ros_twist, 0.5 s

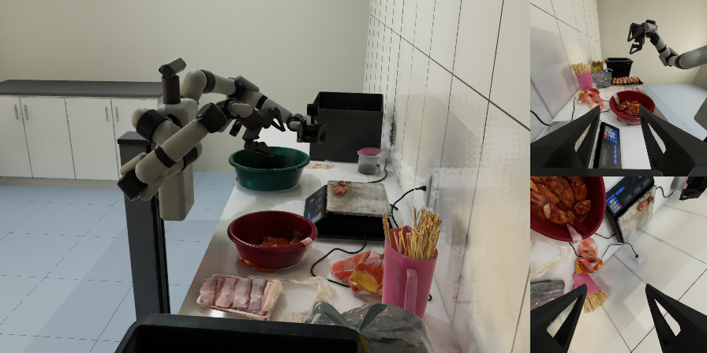R 369 -271 413, 62 37 -69, 29 71 64, 89. L 457 115 315, -8 -100 0, -100 8 1, 59. Camera 497 -1749 847, -10 93 -34, 99 11 0

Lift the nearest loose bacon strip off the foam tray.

right_twist: {linear: {x: 0.108, y: -0.031, z: -0.081}, angular: {x: 0.31, y: 0.42, z: -0.02}}
right_gripper: {position: 0.089}
left_twist: {linear: {x: 0.000, y: 0.000, z: 0.000}, angular: {x: 0.00, y: 0.00, z: 0.00}}
left_gripper: {position: 0.060}
